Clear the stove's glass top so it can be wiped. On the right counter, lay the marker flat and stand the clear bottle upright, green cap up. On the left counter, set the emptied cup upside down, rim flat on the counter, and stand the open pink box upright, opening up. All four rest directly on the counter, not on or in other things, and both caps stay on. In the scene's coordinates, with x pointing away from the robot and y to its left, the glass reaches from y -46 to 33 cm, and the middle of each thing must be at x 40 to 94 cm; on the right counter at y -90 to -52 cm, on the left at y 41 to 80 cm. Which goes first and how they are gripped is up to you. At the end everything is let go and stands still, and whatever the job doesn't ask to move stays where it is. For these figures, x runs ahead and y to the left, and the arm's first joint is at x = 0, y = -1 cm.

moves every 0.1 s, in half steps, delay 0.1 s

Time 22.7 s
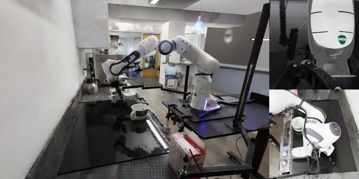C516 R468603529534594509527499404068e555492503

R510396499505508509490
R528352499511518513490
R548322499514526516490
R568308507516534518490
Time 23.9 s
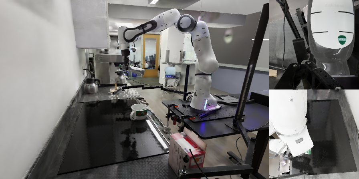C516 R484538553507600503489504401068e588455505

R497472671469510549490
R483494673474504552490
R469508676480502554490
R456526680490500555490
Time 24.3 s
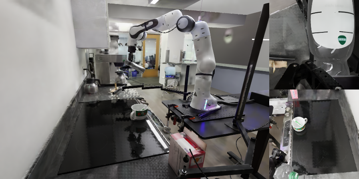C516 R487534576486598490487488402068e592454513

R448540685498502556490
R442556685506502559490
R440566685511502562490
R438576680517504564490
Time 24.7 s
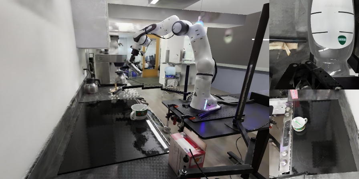C516 R483541606456589489492483402068e590460525

R440582681521506567490
R443592677523508569490
R445598673524510571490
R451606658525512569490
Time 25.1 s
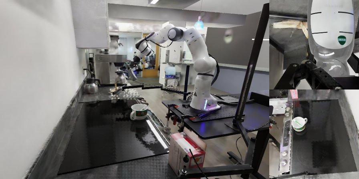C516 R477554628429570497495490401068e588471538

R456608646525514567490
R463606617520516560490
R470602593516518554490
R477588568510516537490
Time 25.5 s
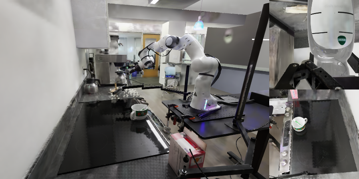C516 R474569641412548504493497400068e588485551

R482576550508512521490
R484552536505510511490
R485532531503508506490
R487516527504508504490
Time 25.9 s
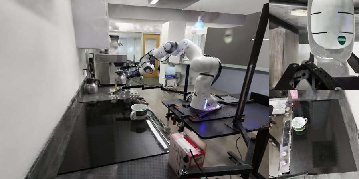C516 R472581645408538508491499400068e589496558

R491510525502508504490
R495508524502508504490
R496510522502508502490
R498512520502508502490
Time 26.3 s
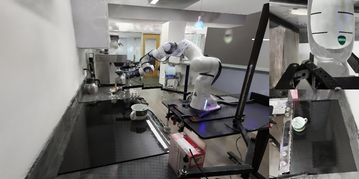C516 R472580646407537508491500400068e589498558

R498512520502508502490
R498514518500506502490
R497510512
R495506508
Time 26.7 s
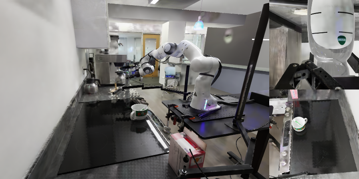C516 R472582648407536511488499401068e588499558

R496502504
R496498500500500498521
R498496498500500498521
R502498498500500498521
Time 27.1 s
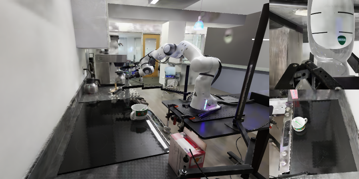C516 R471582649407535512487500401072e588500559

R504500498500500498514
R506502499500500498505
R506502497
R506500497
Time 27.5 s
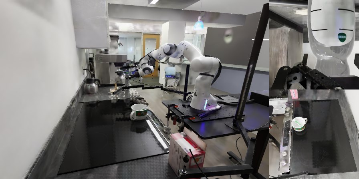C516 R471582649407536512487500401089e588500558

R504500496
R504500496
R503500494
R503500494
R503500494
R503498494
R503498494
R502498496
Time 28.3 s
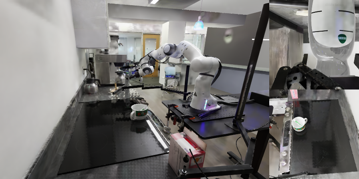C516 R471582649408536512487500401089e587500558

R502496496
hold
hold
hold
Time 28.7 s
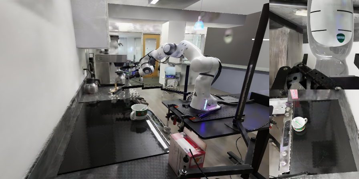C516 R471582648408537512487500401089e588499558

hold
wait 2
R512496499
R524492499
R559476494
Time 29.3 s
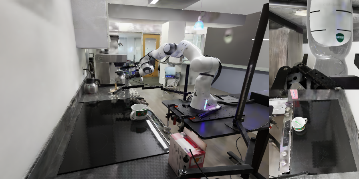C516 R472582648408537512487500401089e588498558

R592462490
R616450468494500483500
R627444443490500467500
R618444392481500450495
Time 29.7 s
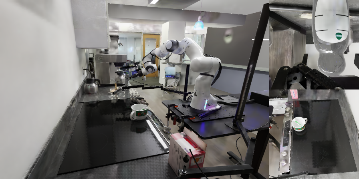C516 R483579649409540514485501401089e593489556

R607446349474500439495
R589452315472500439487
R577460295472502441491
R567468290474502445483
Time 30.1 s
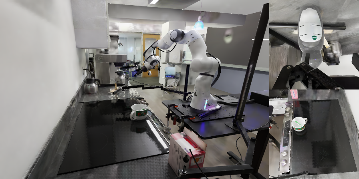C516 R498571629425566507485493401074e597467540

R561474291476500447491
R554476297478500445478
R546476302482500444486
R531480304488502444476
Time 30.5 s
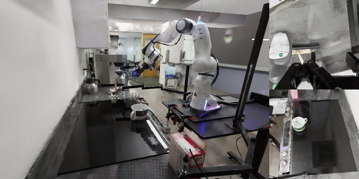C516 R506568599445584497483485403053e601453521

R517484303492502445487
R507492304495502451489
R503498309499502456500
R502504315500504462500
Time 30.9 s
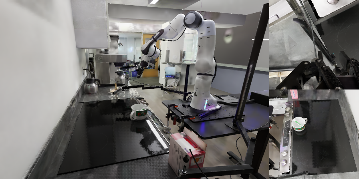C516 R507567569468595493479486403039e606447508

R500506317502504466500
R496506318501506470500
R493506320501506470500
R493504320501506472500
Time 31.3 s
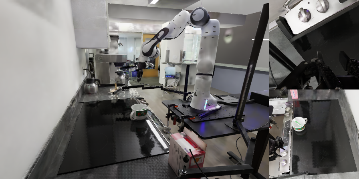C516 R507569540484598492475488404039e609445500

R491506322503506472500
R489506324503504472500
R489508326503504472500
R487510326501506472500
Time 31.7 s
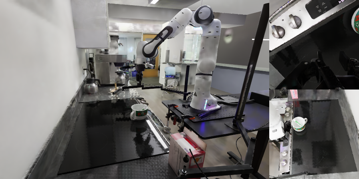C516 R508572511497599490472490405039e609445495

R481514327501506474500
R474518336501506474500
R467526343499506474500
R466530368499504474500
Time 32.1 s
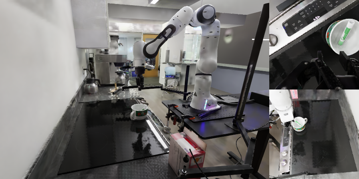C516 R510573488507599489469491405039e607446492

R466532390499504476500
R466532424498504480500
R467528450500504482500
R469518472499502488500
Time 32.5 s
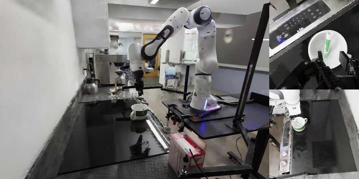C516 R510578472517598486466492406039e599448492

R469508485501502492500
R471500489
R473496491
R473496491
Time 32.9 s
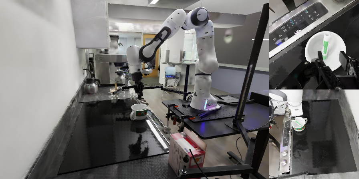C516 R509580470519597485465492407039e595450492

R475496491
R475498491
R479498494
R484498498
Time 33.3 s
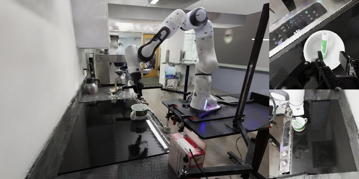C516 R507580469521597486465494407039e593451492

R492498501
R498498504
R502498504
R504498502
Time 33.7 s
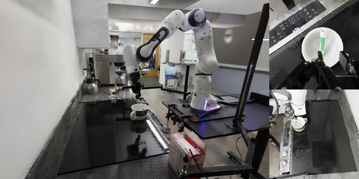C516 R505580469521597486465494407039e592451493

R504498500
R504498500
R504498500
R504498500
R504498500
R504498502
R504498502
R508512501
R510526499500498500500
R519562494500494500500
R521596490500490502500
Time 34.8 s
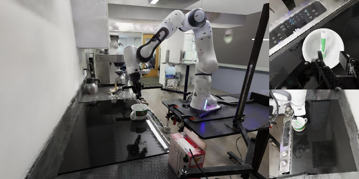C516 R507581469522597486465495406039e590452493

R520618486500492504500
R518626482500492504500
R512612483498494504500
R508594485
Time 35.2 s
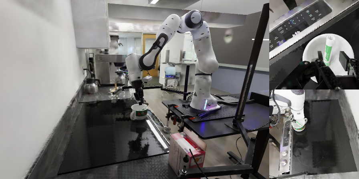C516 R511595468523597487467495406039e586454494

R501568488
R497548494
R494530495
R492518497
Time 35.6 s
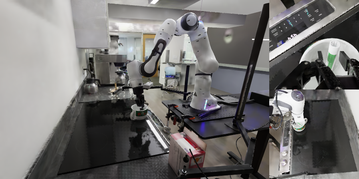C516 R513604466523596486468494405039e581458494

R492514499502498504461
R492512499502498504461
R492512501502498504464
R492512501502500504474
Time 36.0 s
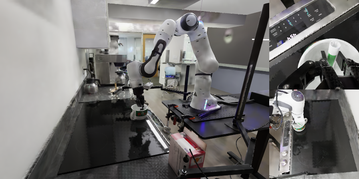C516 R513604466523596486468494405022e581458494

R494500501502500504483
R494488499502500502483
R496452500500500502483
R498418502
